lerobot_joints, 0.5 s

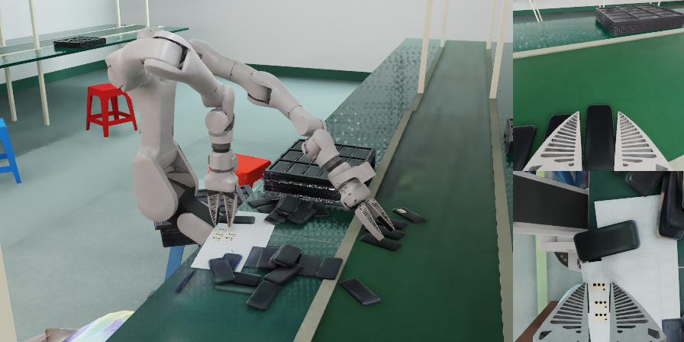R joints 36 -44 -138 -140 80 -57 4, 300 -166 32, 0 0 -100, 100 3 0, 37. L joints 11 3 96 -43 -101 23 25, 789 -77 38, 70 -23 -68, -31 -95 -1, 60. Camera 953 -1671 799, -32 88 -34, 94 34 0
{"right_j1.pos": 36.1, "right_j2.pos": -43.9, "right_j3.pos": -138.2, "right_j4.pos": -140.5, "right_j5.pos": 79.6, "right_j6.pos": -57.0, "right_j7.pos": 4.2, "right_grip.pos": 31, "left_j1.pos": 10.8, "left_j2.pos": 2.6, "left_j3.pos": 96.2, "left_j4.pos": -42.8, "left_j5.pos": -100.8, "left_j6.pos": 23.0, "left_j7.pos": 24.9, "left_grip.pos": 50}

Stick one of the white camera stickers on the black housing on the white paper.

{"right_j1.pos": 36.1, "right_j2.pos": -43.9, "right_j3.pos": -138.2, "right_j4.pos": -140.5, "right_j5.pos": 79.6, "right_j6.pos": -57.0, "right_j7.pos": 4.2, "right_grip.pos": 31, "left_j1.pos": 10.2, "left_j2.pos": 3.1, "left_j3.pos": 95.8, "left_j4.pos": -43.7, "left_j5.pos": -101.2, "left_j6.pos": 23.6, "left_j7.pos": 25.6, "left_grip.pos": 50}
